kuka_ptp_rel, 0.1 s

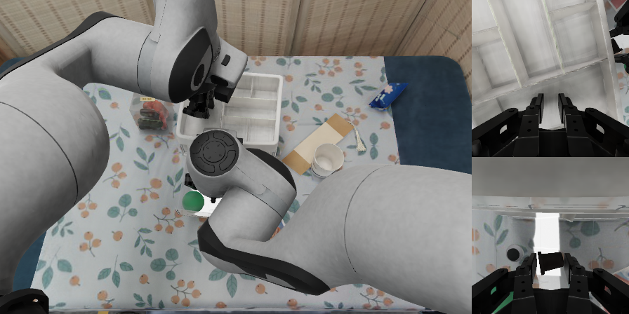R joints -11 19 40 -135 -33 155 16, 468 32 96, 16 5 -99, -9 -99 -7, 36. L joints -9 21 -10 -102 3 124 48, 616 50 209, 0 -2 -100, -92 40 -1, 20. Camera 223 -18 858, 39 1 -92, -1 -100 -1

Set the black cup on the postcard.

R: PTP_REL {A1 -1.84, A2 -1.82, A3 2.16, A4 -0.44, A5 2.98, A6 -0.99, A7 -2.26}
R: GRIP(0.0)
L: GRIP(20.3)
